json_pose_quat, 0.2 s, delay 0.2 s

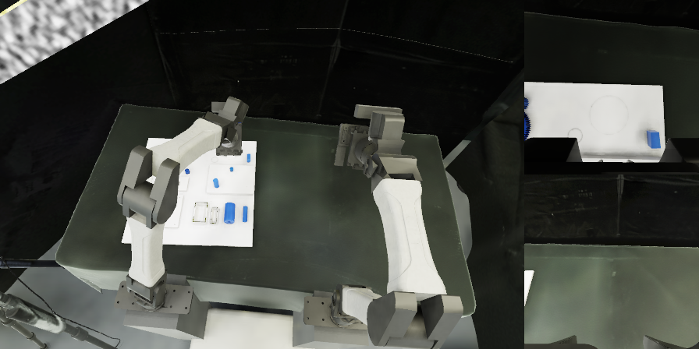R 343 -245 242, 76 1 -65, 0 -100 -1, 73. L 436 96 74, 50 3 -86, 7 -100 1, 26. Camera -118 -25 899, 51 2 -86, 7 -100 3
{"right": {"position": [0.343, -0.245, 0.242], "rotation": [0.006, -0.909, 0.004, -0.417], "gripper": 0.073}, "left": {"position": [0.436, 0.096, 0.074], "rotation": [0.006, -0.965, -0.037, -0.261], "gripper": 0.026}}

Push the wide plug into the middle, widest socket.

{"left": {"position": [0.458, 0.053, 0.064], "rotation": [0.020, -0.965, -0.057, -0.255]}}
